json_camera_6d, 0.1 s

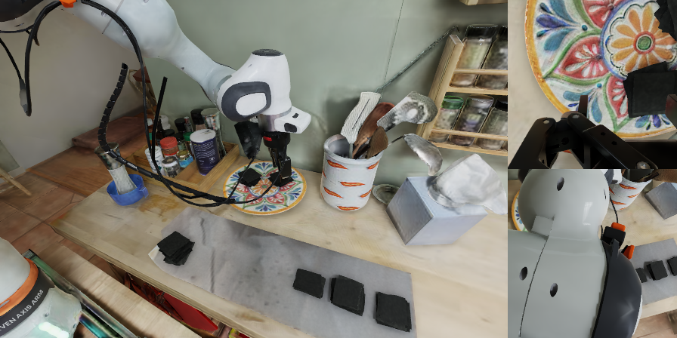R 79 13 746, 14 77 62, -22 -59 78, 76. Camera 524, -7 -81 -58
{"arm": {"position": [0.079, 0.013, 0.746], "rotation": [-0.965, 0.249, -0.089, -0.223, -0.589, 0.777], "gripper": 0.076}}

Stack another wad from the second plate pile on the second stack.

{"arm": {"position": [0.084, 0.006, 0.796], "rotation": [-0.946, 0.284, -0.155, -0.292, -0.547, 0.784], "gripper": 0.076}}
